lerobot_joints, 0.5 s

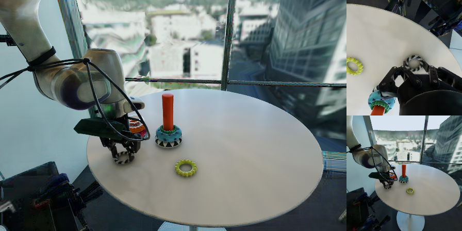R joints -9 8 16 -157 -7 164 -19, 388 55 9, 0 0 -100, -55 84 0, 61. Camera 223 -436 420, 55 69 -47, 78 -63 -3
{"j1.pos": -9.4, "j2.pos": 7.9, "j3.pos": 15.6, "j4.pos": -156.9, "j5.pos": -7.4, "j6.pos": 164.2, "j7.pos": -18.8, "grip.pos": 70}

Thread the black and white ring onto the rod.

{"j1.pos": -10.2, "j2.pos": -3.0, "j3.pos": 17.7, "j4.pos": -153.9, "j5.pos": 2.2, "j6.pos": 150.9, "j7.pos": -26.3, "grip.pos": 46}
